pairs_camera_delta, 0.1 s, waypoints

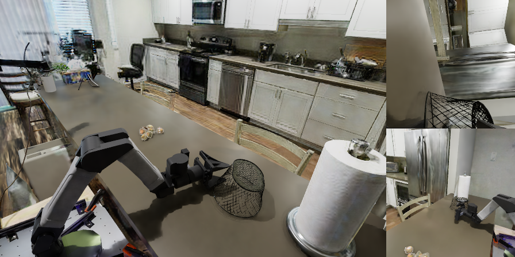R 121 171 760, 87 -20 45, 10 -83 -56, 73. Camera 578, 3 -88 -48

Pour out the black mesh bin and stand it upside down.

position x=-2 y=-6 z=+2 rotation rx=+8.0 ry=-6.8 rz=+8.6 grip=+1
